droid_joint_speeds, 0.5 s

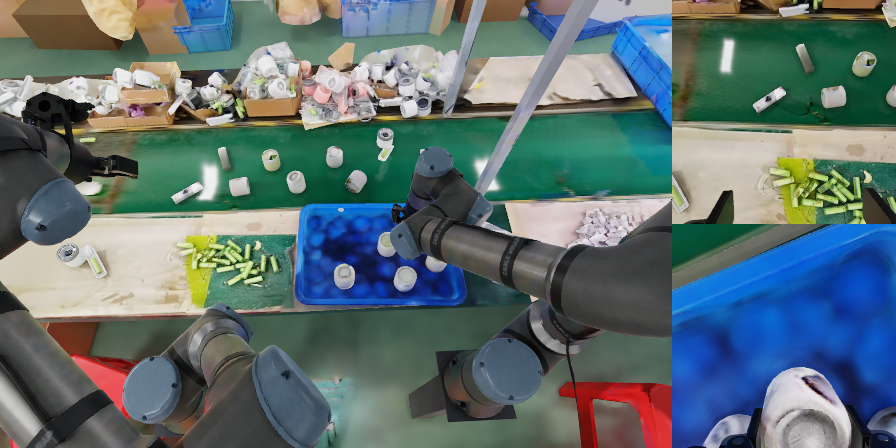R joints -57 -91 -131 -48 90 56, 407 -250 68, 0 0 -100, -39 -92 0, 57. L joints -44 -52 -110 -86 70 41, 370 413 426, 48 1 -88, 2 -100 0, 88. Camera -98 -22 975, 51 -1 -86, -5 -100 -2

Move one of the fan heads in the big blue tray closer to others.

[0.00, -0.02, -0.02, 0.04, 0.00, 0.00, 0.56, 0.00, 0.00, 0.00, 0.00, 0.00, 0.00, 0.00]
